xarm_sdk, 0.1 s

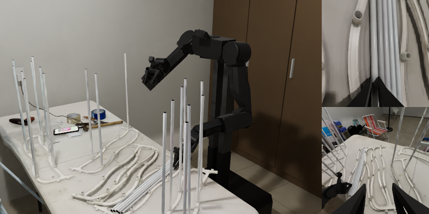R 424 -35 412, 77 45 -45, 49 -87 -4, 42. L 443 237 18, 60 -7 -80, 37 -86 35, 10. Camera 1376 1486 921, -53 -78 -34, -83 56 0
right.set_servo_cartesian([423.8, -35.0, 412.3, -174.6, -62.9, 24.5])
right.set_gripper_position(355)
left.set_servo_cartesian([442.8, 236.6, 18.2, 156.0, -29.4, 35.8])
left.set_gripper_position(84)

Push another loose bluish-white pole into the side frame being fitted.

right.set_servo_cartesian([423.9, -35.0, 412.6, -174.7, -63.0, 24.7])
right.set_gripper_position(358)
left.set_servo_cartesian([450.0, 241.0, 41.1, 156.2, -30.2, 35.4])
left.set_gripper_position(0)
